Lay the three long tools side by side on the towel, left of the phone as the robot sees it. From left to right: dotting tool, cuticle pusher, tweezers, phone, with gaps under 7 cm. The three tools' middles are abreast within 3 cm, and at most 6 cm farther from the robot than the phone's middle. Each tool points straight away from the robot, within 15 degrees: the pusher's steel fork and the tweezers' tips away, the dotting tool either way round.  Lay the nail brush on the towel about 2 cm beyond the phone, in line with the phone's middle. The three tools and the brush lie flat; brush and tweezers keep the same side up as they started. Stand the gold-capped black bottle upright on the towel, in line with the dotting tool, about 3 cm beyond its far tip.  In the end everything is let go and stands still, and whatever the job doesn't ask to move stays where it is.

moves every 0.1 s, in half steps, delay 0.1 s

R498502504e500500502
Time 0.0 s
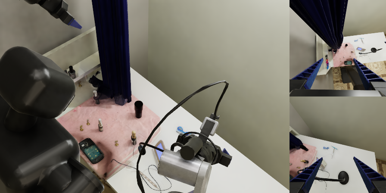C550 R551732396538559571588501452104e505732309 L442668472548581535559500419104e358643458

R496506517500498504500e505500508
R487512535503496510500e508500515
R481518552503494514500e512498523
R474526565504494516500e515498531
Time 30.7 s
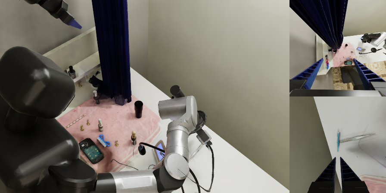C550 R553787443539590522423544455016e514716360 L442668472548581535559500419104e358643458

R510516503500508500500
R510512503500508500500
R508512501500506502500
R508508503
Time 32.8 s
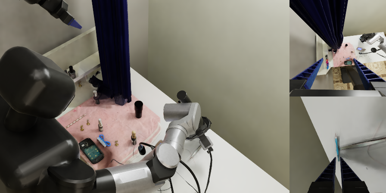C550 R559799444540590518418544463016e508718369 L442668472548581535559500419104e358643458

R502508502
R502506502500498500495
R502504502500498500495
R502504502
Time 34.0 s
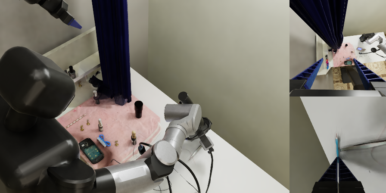C550 R560801445540590519419544462005e507718370 L442668472548581535559500419104e358643458

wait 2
R490470499500496500495
R480438500500492500495
R453416511502480500495
R425414516504468500495
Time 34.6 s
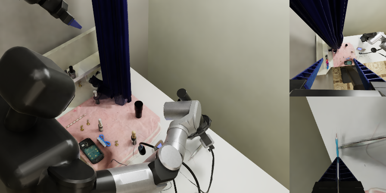C550 R556791444539590520421544456005e511716364 L442668472548581535559500419104e358643458

R413420515506462499495
R411426513506462497495
R421442512504466498495
R431452511502470500495
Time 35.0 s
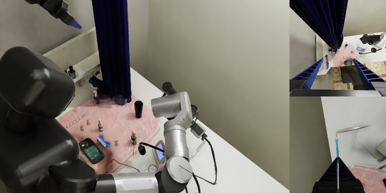C550 R539777446533589532435546439005e517714355 L442668472548581535559500419104e358643458

R436462506502474500495
R437462508504474498495
R433468509504472498495
R432472507504472500495
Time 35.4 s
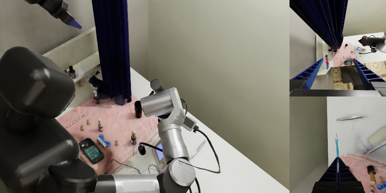C550 R525771448526588539448547429005e518712353 L442668472548581535559500419104e358643458

R430476507502474500495
R430478507502474500495
R426480507504472500495
R426484507504472500495
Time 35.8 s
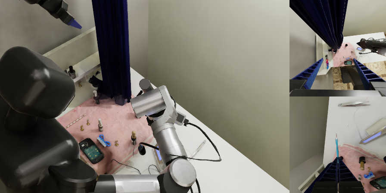C550 R511767449518588545462548421005e519712353 L442668472548581535559500419104e358643458

R426488507502474500495
R424490508502474500495
R424492508502474500495
R424496508504474500495
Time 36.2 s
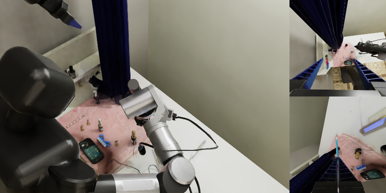C550 R496766450509587548477549416005e518713355 L442668472548581535559500419104e358643458

R424496508504474500495
R424498506502474500495
R424500508502474500495
R424502508504472500495
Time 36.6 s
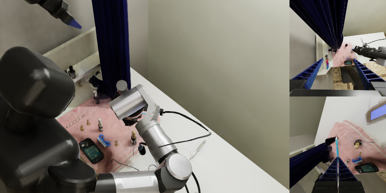C550 R481766451500587550493550414005e516714358 L442668472548581535559500419104e358643458

R424504508504472502495
R426506505502474502495
R428510505502474500495
R428512507502474500495
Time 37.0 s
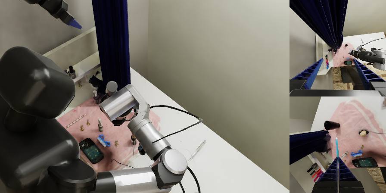C550 R466768452490586551509552415005e513716362 L442668472548581535559500419104e358643458

R428516507502474502495
R430518507502474502495
R434524505502476502495
R434526507502476500495
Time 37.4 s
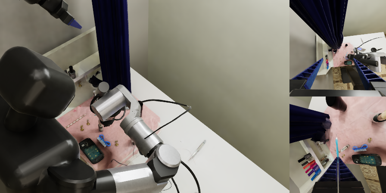C550 R452772453480585549524553419005e508718367 L442668472548581535559500419104e358643458

R436532504500474500495
R436534504500474502495
R440538506502476502495
R440540506502476502495
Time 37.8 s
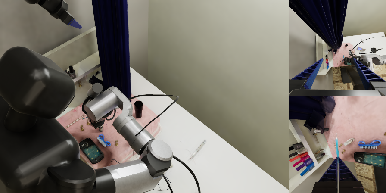C550 R438778454470584546539554425005e503721372 L442668472548581535559500419104e358643458

R442544504500476502495
R446544503500476502495
R470526501500486500495
R476526502500488500495
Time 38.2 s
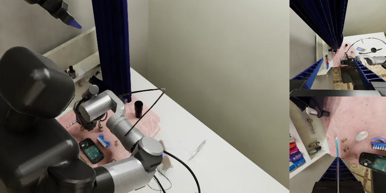C550 R428786454462583540549555432005e497724376 L442668472548581535559500419104e358643458

R472530505500484500495
R470530503500486502495
R484518504500492500495e493492513
R492518501500496500495e499490510
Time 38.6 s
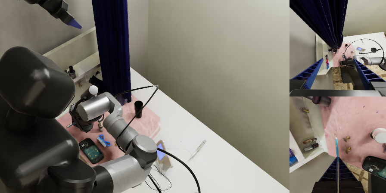C550 R423792455458583537555555437005e493725378 L442668472548581535559500419104e358643458

R498518502502496500495
R498520500
R496516500500496500495
R496512500
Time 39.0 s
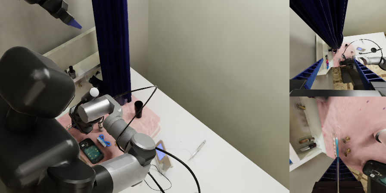C550 R423795455457583536556556439005e493725379 L442668472548581535559500419104e358643458

R498508502
R498508502e501490508
R498508500e503488508
R504510502
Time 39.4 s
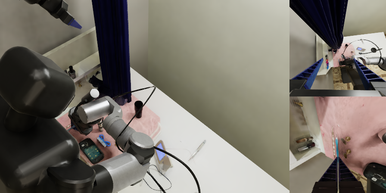C550 R422797455456583536557556440005e492725380 L442668472548581535559500419104e358643458

R504510502
R500504502500500500514
R498500500500500500512
R498498500500500500509
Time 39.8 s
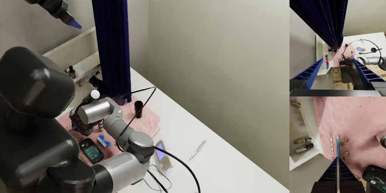C550 R422798455457583536557556439016e492725380 L442668472548581535559500419104e358643458

hold
hold
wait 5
R510480497
R520460496500504500500
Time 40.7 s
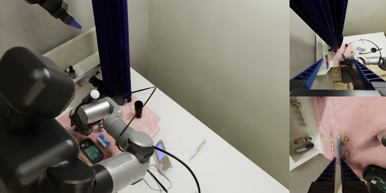C550 R423797454457583535557555439016e493723380 L442668472548581535559500419104e358643458

R541444510498520498500
R554440519496532496500
R559446524496534496500
R555454525496532496500
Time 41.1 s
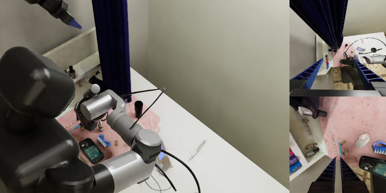C550 R432786457466585540544552427016e499718379 L442668472548581535559500419104e358643458

R557458526496534496500
R557458526496536496500
R557462526494536497500e511464509
R557462528494536499500e507462511
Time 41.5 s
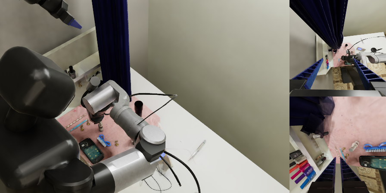C550 R443779462478588543525548416016e501713380 L442668472548581535559500419104e358643458

R563466528494536499505
R565468524494538499505
R564470520494538499500
R564474518494538501500
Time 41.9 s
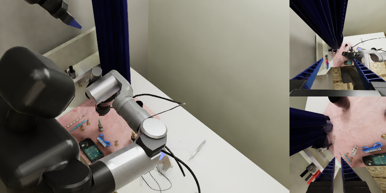C550 R456772466491590543502543410021e502707381 L442668472548581535559500419104e358643458

R568476515494538501500
R570478513492538501500
R569480509492538501500
R569482505494540503500
